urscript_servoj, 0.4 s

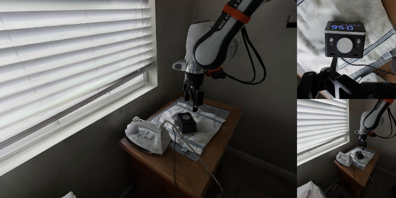R joints 11 28 -9 -124 10 154 -53, 567 8 159, 1 1 -100, -74 67 0, 88. Camera 343 568 531, 56 -67 -49, -78 -62 -6
servoj([0.1835, 0.4914, -0.1574, -2.1630, 0.1787, 2.6896, -0.9320])
rq_move(0)

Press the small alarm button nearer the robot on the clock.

servoj([0.1812, 0.4950, -0.1547, -2.1586, 0.1806, 2.6915, -0.9354])
